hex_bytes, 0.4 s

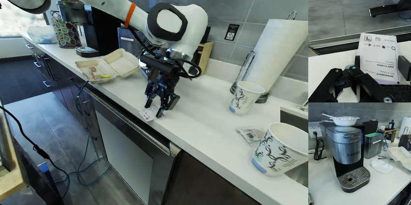R 17 292 366, -33 90 -29, -64 1 77, 63. Camera 302, 4 57 82, 100 -7 0

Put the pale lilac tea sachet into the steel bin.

86C811612800800800BE5
